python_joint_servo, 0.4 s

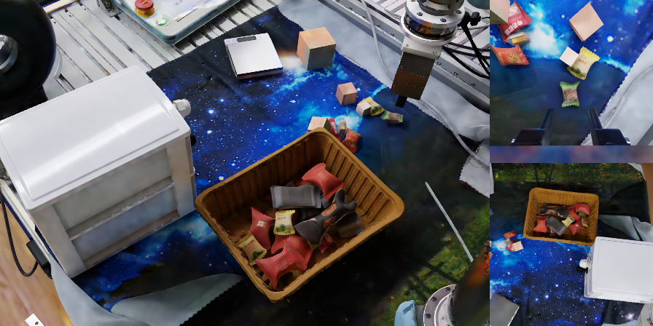R joints -43 -86 107 -113 -90 -69, 432 -251 73, 1 0 -100, 44 -90 1, 39. Camera 123 411 724, 46 -40 -79, -65 -76 1
arm.servo_j([-0.756, -1.495, 1.875, -1.964, -1.562, -1.212])
arm.gripper.move(0.039)

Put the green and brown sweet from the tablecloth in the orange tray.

arm.servo_j([-0.756, -1.492, 1.879, -1.965, -1.561, -1.214])
arm.gripper.move(0.038)
